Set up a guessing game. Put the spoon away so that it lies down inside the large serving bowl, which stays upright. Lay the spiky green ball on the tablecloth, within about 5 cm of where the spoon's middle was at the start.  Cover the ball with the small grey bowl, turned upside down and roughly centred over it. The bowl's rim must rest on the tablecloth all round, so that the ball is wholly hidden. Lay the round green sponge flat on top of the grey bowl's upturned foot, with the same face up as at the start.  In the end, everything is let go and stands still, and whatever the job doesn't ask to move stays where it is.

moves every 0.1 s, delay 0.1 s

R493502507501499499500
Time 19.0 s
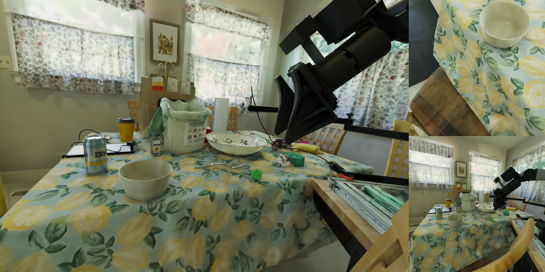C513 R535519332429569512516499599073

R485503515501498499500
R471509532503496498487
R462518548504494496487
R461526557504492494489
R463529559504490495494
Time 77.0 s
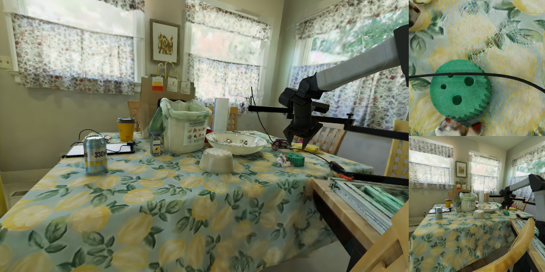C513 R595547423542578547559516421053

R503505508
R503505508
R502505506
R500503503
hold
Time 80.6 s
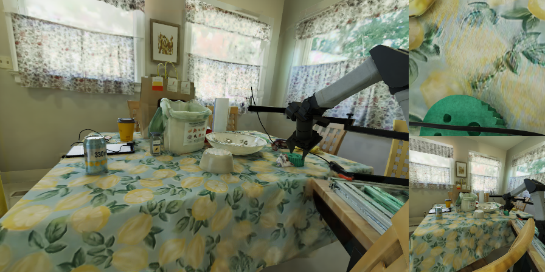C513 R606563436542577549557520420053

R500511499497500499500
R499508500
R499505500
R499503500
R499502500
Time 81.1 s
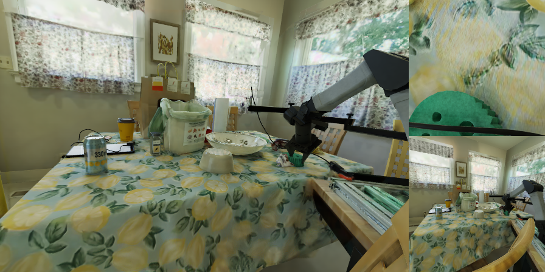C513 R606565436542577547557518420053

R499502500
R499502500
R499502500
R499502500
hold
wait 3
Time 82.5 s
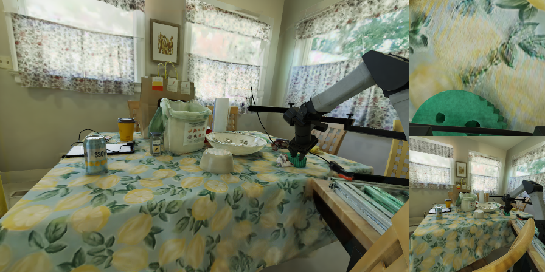C513 R606566436542578546557517420026

R500497502
R500497502
R500496503
R499496503
R499497503
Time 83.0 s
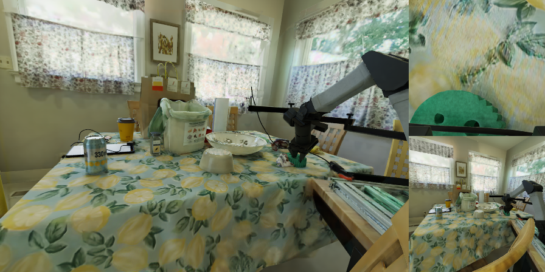C513 R606566436542578546557517419026

R500498502
R500498501
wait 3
R502497499501502500500
R503496497501504500500
R507494493502509500500
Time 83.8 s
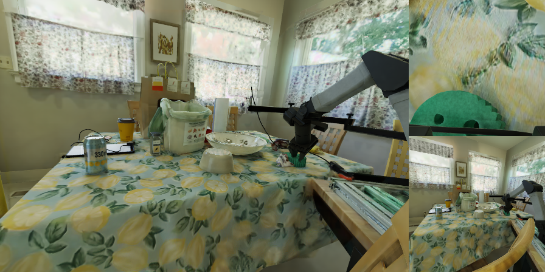C513 R606566436543578546556517419026

R510492489503514500500
R512490485504517499500
R513489483506519499500
R512488481506519499500
R511488477506518499500
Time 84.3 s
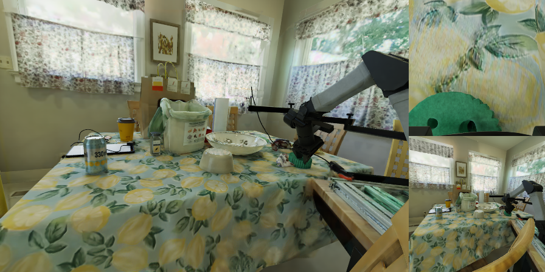C513 R611566430554576535537516408026

R507490474505516500500
R505492473504514500500
R501493473503512501500
R498494473503511502500
R494494474503510504500
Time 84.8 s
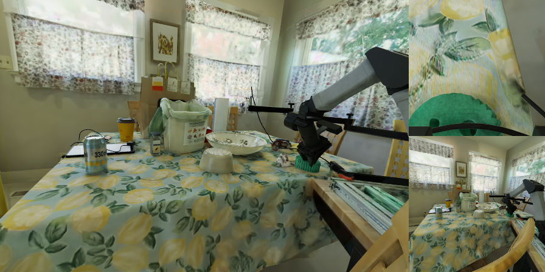C513 R612566421560576526523515404026

R491495474503509505500
R487494476503508506500
R484494476502507507500
R481493479503506508500
R479492481503506509500
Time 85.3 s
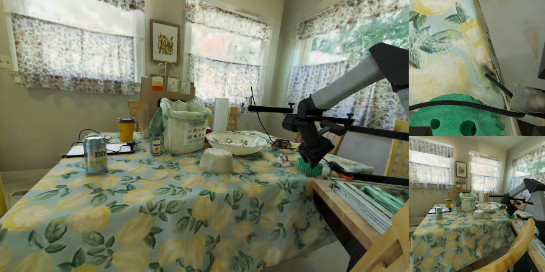C513 R608565414559578522514517402026

R479489483503505510500
R479487485504504510500
R483486489504503509500
R487487490503502507500
R492491492502502505500
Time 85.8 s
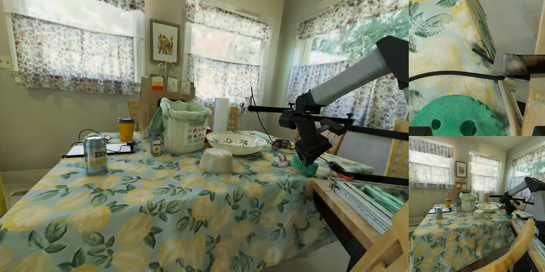C513 R601562411554581523508522403026

R495493494502501504500
R496493495502501503500
R497493494501500503500
R497493494501500503500
R498493494501500503500
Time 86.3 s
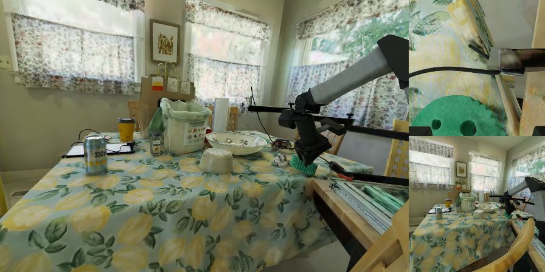C513 R600561411553582524507524403026

R498494494
R500499494
R500503495
R501504496
R501502498
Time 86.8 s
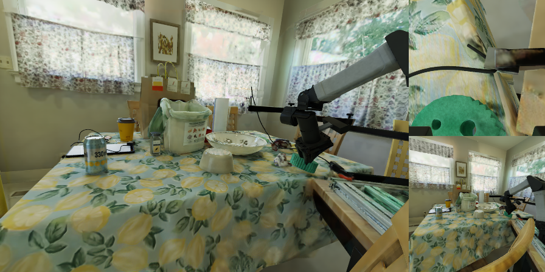C513 R599560410551583524506524403026

hold
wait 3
R500495501501500500500
R499490502503499501500
R488479507506494503500
R478469510508488504500
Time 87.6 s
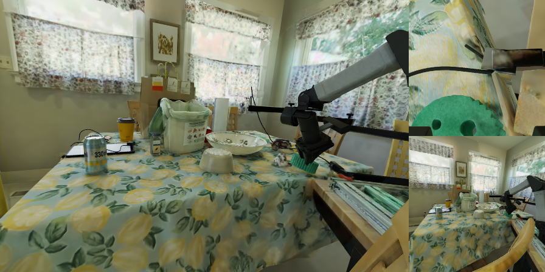C513 R599558409551583525507525403026

R460469513506477503500
R445472517504469502500
R437474518503464500500
R435475516502462499500
R437478512501461496500
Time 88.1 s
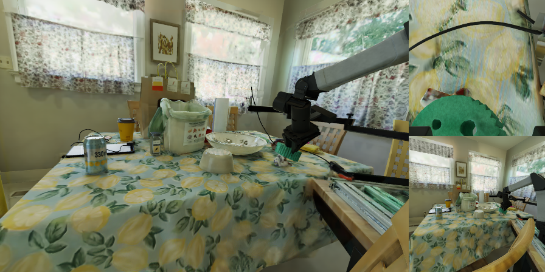C513 R579547413534582547539533414026

R438482509501460494500
R437486505502460492500
R437488501502460491500
R436490499503461491500
R436491499504461491500
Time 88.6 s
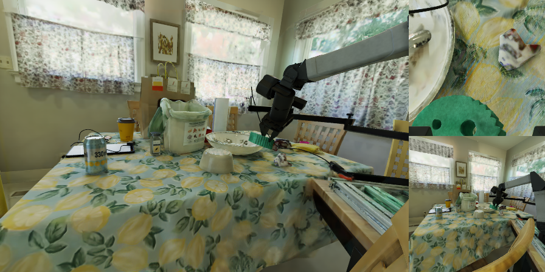C513 R553539413510578562576534445026

R437495500505461489500
R439499501506461488500
R443507506508462486500
R447513511508463485500
R460520515507469485500
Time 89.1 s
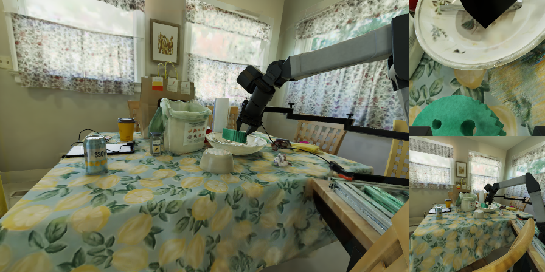C513 R528537412486571569595528490026

R470523516505475486500
R482524513503483488500
R488522511502489491500
R491517508501493494500
R492513508501495496500
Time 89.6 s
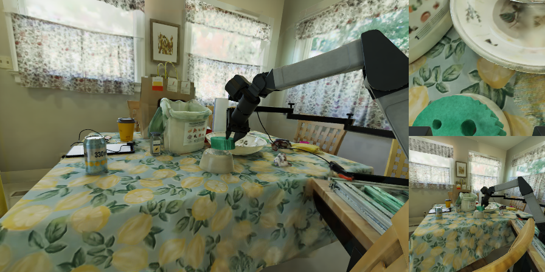C513 R523546414482572567598515510026

R491508508501497498500
R491505508501497499500
R491504507
R492505507
R493505507
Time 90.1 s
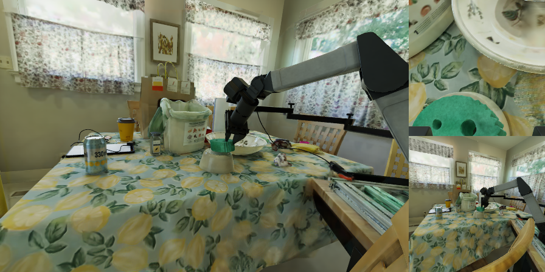C513 R522546415481573566598514512026

R493505507
R495505505
R497503503
R498500502
R499499502
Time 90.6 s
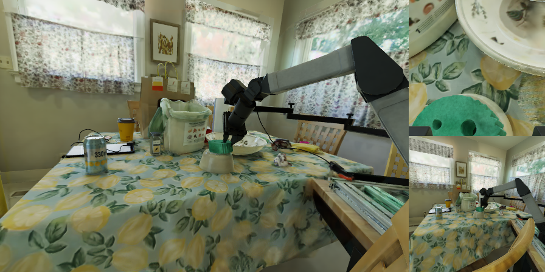C513 R521548416481572566598513514026

hold
hold
hold
hold
R500500500500500500525
R500500500500500500525
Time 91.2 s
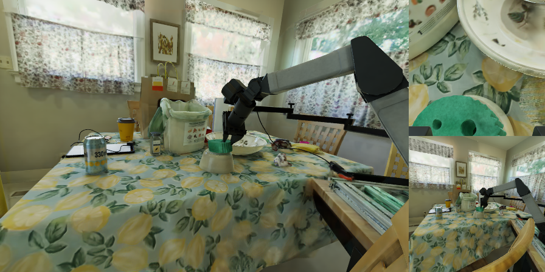C513 R521548416480572566598513514038

R500500500500501500512
hold
hold
hold
hold
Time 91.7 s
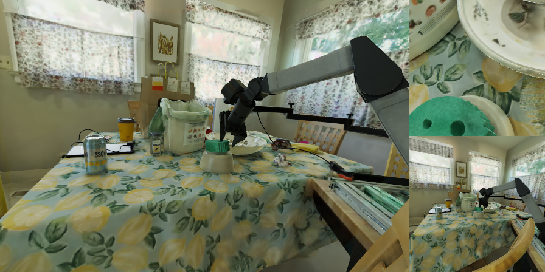C513 R521548416481572567598513514050

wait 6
R501499500
R500496500500500501500
R500494500
R500493500501500502500
R500491500
R500489500
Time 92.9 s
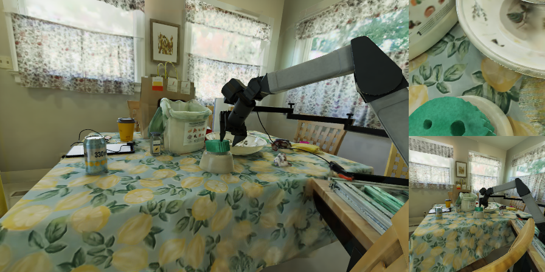C513 R521547416481572567598513513050

R500486500502500503500
R500476500504500504500
R500467500505499506500
R502457495506499507500
R504447489506499508500
R508442476506499507500
R513445464504500505500
R514460464502500503500
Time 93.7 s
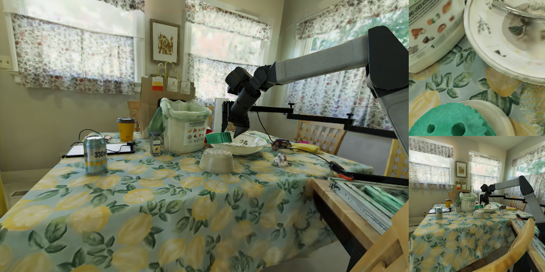C513 R522534412477568570597518515050

R513473471
R512487484
R512495490
R510497494
R510496494
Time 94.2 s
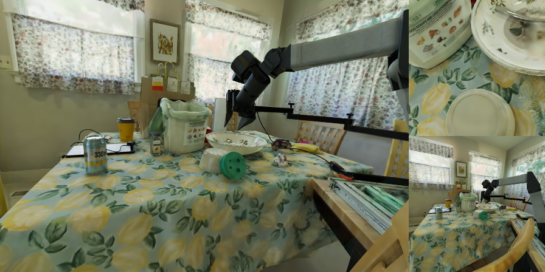C513 R522528406476567570597519515050

R500500500
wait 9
R502498499
R505497497
R507496495
R509495493
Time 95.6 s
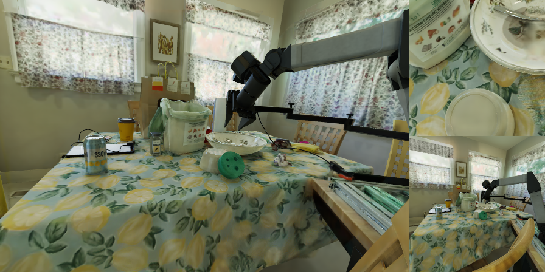C513 R523529405476567570597519515050

R508493494
R506492495
R505493496
R505495496
R505496497
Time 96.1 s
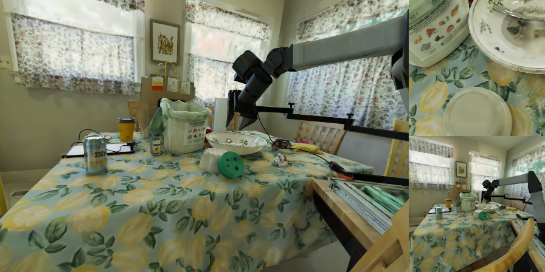C513 R523528405476567570597519515050

R505496497
R504496497
R502497498
hold
hold
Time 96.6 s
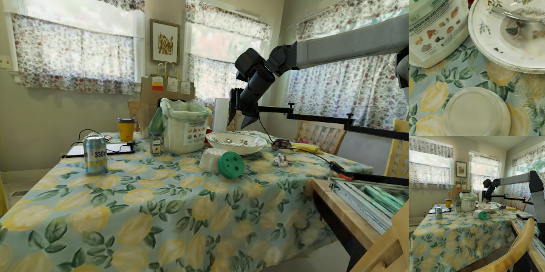C513 R525527404476567571597520515050

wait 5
R500506498502495497500
R500510497504490495500
R501517495509481491495
R503521492514472488495
R507523487518467483494
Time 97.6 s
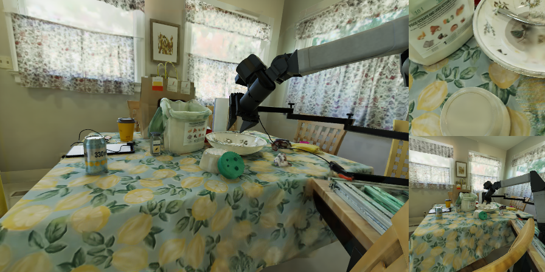C513 R525533404467559573594513532043

R510525483520464480500
R512524482522464478494
R514523482524465478500
R517520481526467478500
R519518480528468478500
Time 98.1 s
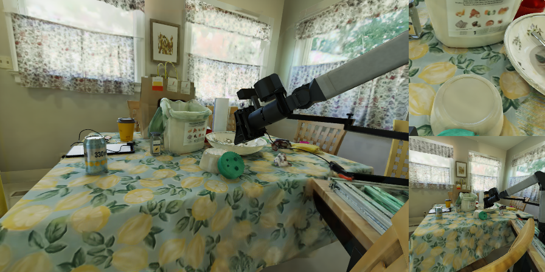C513 R531542398450547573576484563036

R521515479530469478500
R522512478531471478500
R518509481526476481500
R512505485521481484500
R503500492514488490500
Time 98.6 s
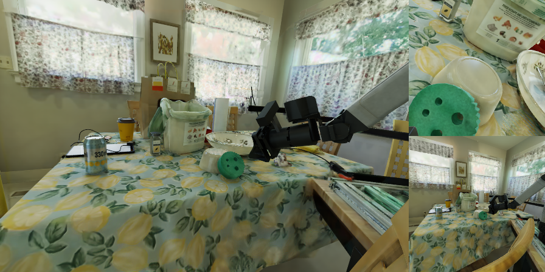C513 R541548390436534569546445570036

R498498496508492494500
R496497499504495497500
R496497499503496498500
R496497499502497499500
R496498499
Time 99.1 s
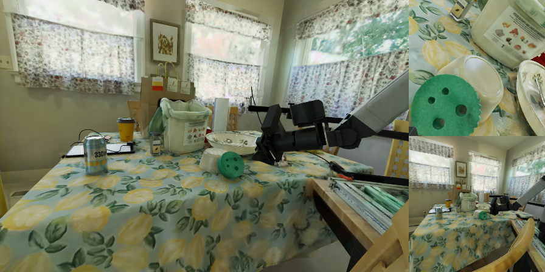C513 R541547390434533568541441569036

R497498500
R497499500
R498499500
hold
hold
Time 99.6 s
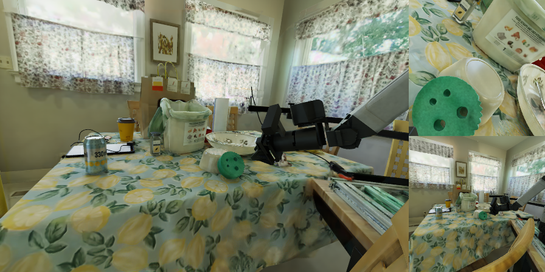C513 R540547390433533567539440569036

hold
R496500503
R493500505
R486501510498500499500
R480502515
R476502519498500499500
R476505519497500499500
R481506516497500498500
R486505513
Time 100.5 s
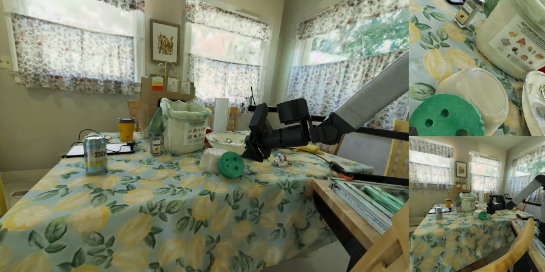C513 R532548394432535565537441571036

R493504510
R496503508
R498504507
R498503507
R498503507
R498503507
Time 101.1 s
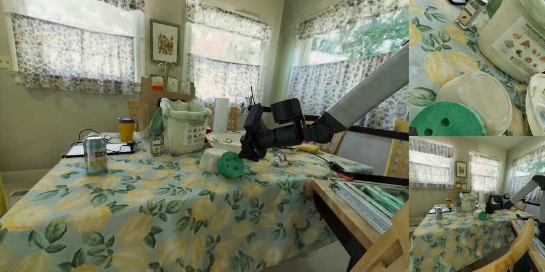C513 R530548395432536564537441572036

R500503506
R501502504
R501501503
hold
hold
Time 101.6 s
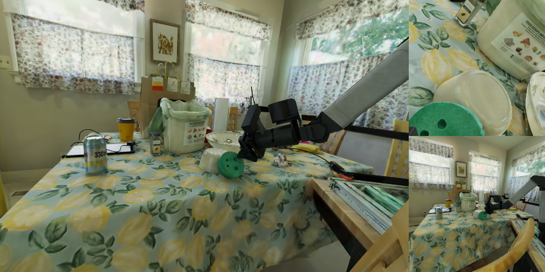C513 R530549397433536565537441572036

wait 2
R500501500
R499502501
R498504504
R497505506499500500500
R497504507499501500500
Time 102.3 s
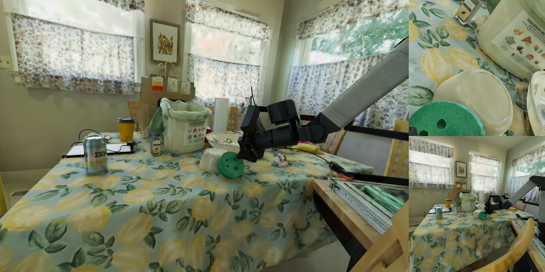C513 R530550398434538565537441572036

R496503507
R496503506500501500500
R496505506
R497503505500501499500
R498502504
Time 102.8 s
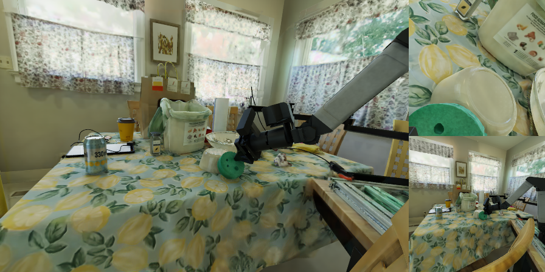C513 R528553400435539565537442573036

R499499503
hold
hold
hold
hold
R500500500500500500474
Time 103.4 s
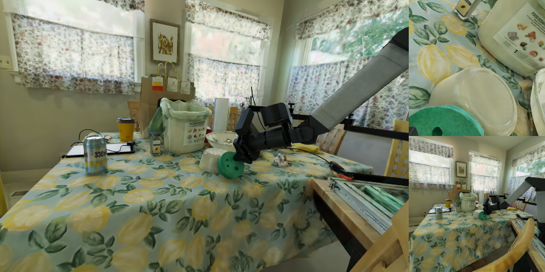C513 R528553401435539565537442572030

R500500501500500500474
R500500501500500500486
hold
hold
hold
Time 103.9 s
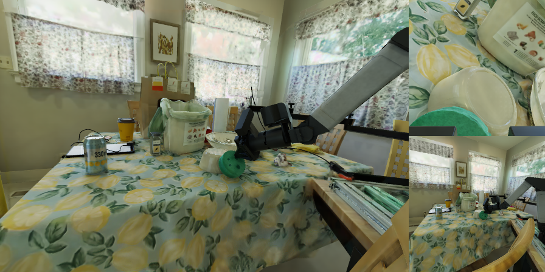C513 R528553401435539565537442572009

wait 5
R500498500
R500496500501500501500
R500492500
R500488500502500503500
R499484500503500504500
R499480500503500504500
R500479500503500504500
R499477500503500505500
R499478500503500505500
R499479500503500504500
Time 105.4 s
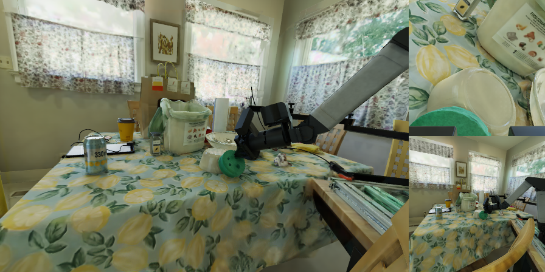C513 R528552401435539565537442572009

R500480500503500504500
R499480500503500504500
R499480500503500504500
R499480500503500504500
R500484500503500504500
R500491499
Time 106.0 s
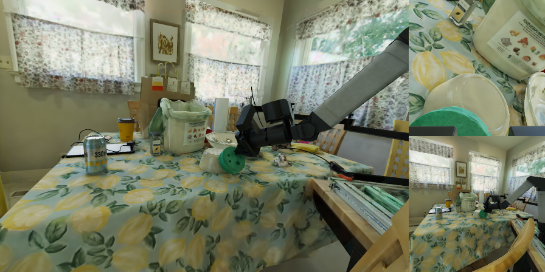C513 R528547401433535566539441571009

hold
R501503499
R501503499
R501503499
R501504498
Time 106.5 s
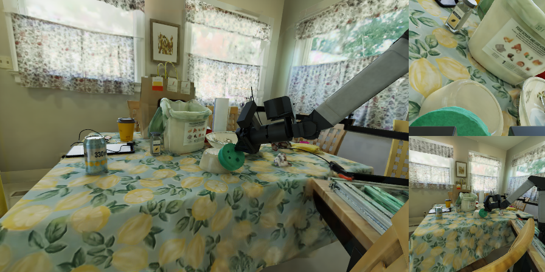C513 R527546401433533566540441570009

R501504498
R502504498
R502505498
R502505498
R502504498
R501503499
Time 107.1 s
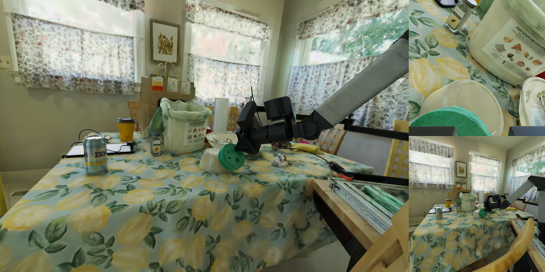C513 R528547401433534566540441570009

hold
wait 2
R500499501497502500500
R500497502495503500500
R498490506491507502500
R493476513490511506500
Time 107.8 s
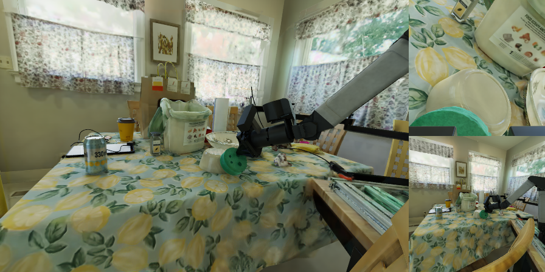C513 R530552399437543564538444574009

R489465519490515509500
R490464521489516510500
R492469522488518510500
R493476523486518510500
R493482524485519509500
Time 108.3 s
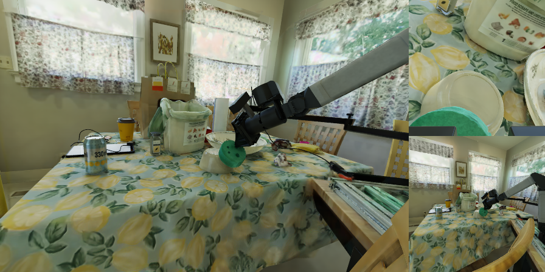C513 R528541404446551567553459574009

R493491523484519507500
R492496523483519507500
R491497523483519507500
R491497523484519508500
R491498523485519508500
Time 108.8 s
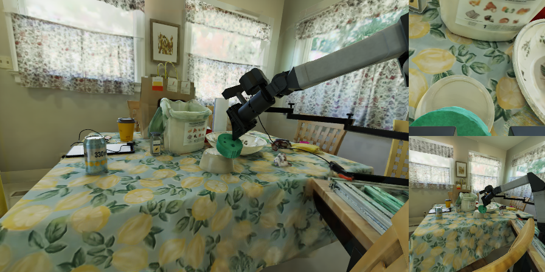C513 R526538410460566563571480567009

R491500522485518508500
R490503522485517507500
R490505521485516507500
R488507519486515507500
R488508517487514507500
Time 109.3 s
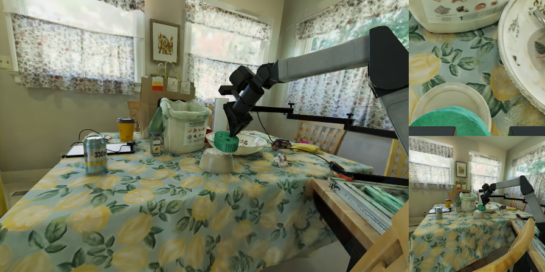C513 R525538416469576557583492555009

R489508516487513507500
R490509514488512507500
R491509514489511506500
R492512512490509505500
R491516511491508504500
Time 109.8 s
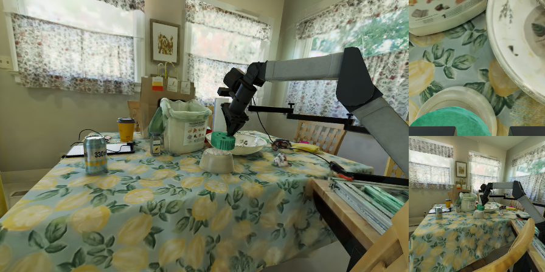C513 R523540419474583550590502543009

R493520508492506502500
R495523506494504501500
R497521505496502501500
R498518504496502500500
R500517503496501500500
